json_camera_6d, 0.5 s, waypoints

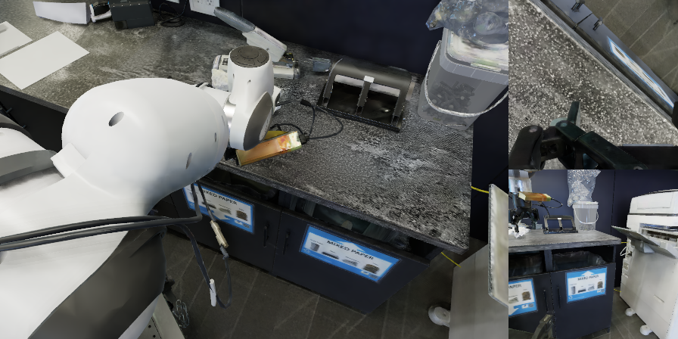R -1 -31 857, 2 48 88, -95 29 -14, 88. Camera 749, 1 -58 -81
{"arm": {"position": [-0.001, -0.031, 0.857], "rotation": [0.318, 0.829, -0.459, -0.948, 0.288, -0.135], "gripper": 0.088}}

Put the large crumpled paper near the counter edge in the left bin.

{"arm": {"position": [-0.081, -0.100, 0.858], "rotation": [0.935, -0.052, -0.351, -0.096, 0.915, -0.391], "gripper": 0.088}}
